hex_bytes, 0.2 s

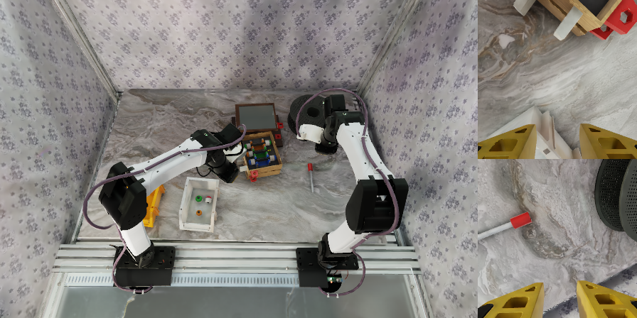R 297 785 494, 9 95 30, 30 -31 90, 22. L -45 825 399, 18 98 10, 77 -7 -63, 28. Camera 952, 0 87 49, 100 0 0

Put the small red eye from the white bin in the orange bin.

9237B881B86E804739C0D75E7C87DB80A81F708B2E
